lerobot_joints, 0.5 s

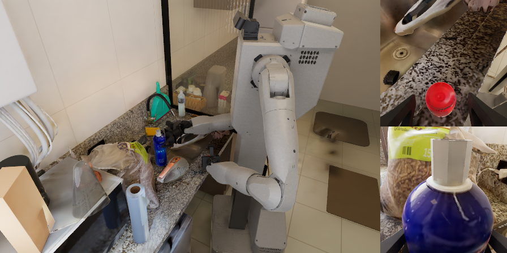R joints 9 2 14 94 5 2 36, 536 59 390, 65 76 -4, 76 -65 0, 65. L joints -4 55 -56 -111 14 0 20, 242 40 269, 14 -85 -50, -99 -16 0, 57. Camera 261 1120 1244, 7 -82 -56, -100 -9 0
{"right_j1.pos": 8.5, "right_j2.pos": 1.6, "right_j3.pos": 13.6, "right_j4.pos": 94.3, "right_j5.pos": 5.2, "right_j6.pos": 1.9, "right_j7.pos": 36.2, "right_grip.pos": 73, "left_j1.pos": -4.4, "left_j2.pos": 55.3, "left_j3.pos": -56.5, "left_j4.pos": -111.4, "left_j5.pos": 14.5, "left_j6.pos": 0.5, "left_j7.pos": 19.8, "left_grip.pos": 64}

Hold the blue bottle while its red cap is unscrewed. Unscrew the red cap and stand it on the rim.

{"right_j1.pos": 8.7, "right_j2.pos": 1.6, "right_j3.pos": 13.5, "right_j4.pos": 94.0, "right_j5.pos": 5.4, "right_j6.pos": 2.0, "right_j7.pos": 36.4, "right_grip.pos": 100, "left_j1.pos": -4.4, "left_j2.pos": 55.3, "left_j3.pos": -56.5, "left_j4.pos": -111.4, "left_j5.pos": 14.5, "left_j6.pos": 0.5, "left_j7.pos": 19.8, "left_grip.pos": 64}
